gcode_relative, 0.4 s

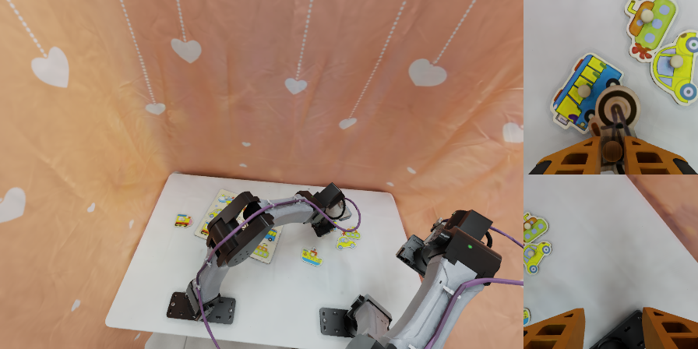R 128 -338 211, 27 -23 -93, -65 -76 0, 34. L 289 -156 62, 21 -45 -87, -92 -39 -3, 11. Camera -109 62 811, 63 3 -78, 9 -100 3

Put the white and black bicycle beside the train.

T1 G91 G1 X0.0 Y0.0 Z0.0 A0.0 B0.0 C0.0 S33.8
T2 G91 G1 X0.4 Y0.6 Z0.1 A0.0 B0.0 C0.0 S0.0
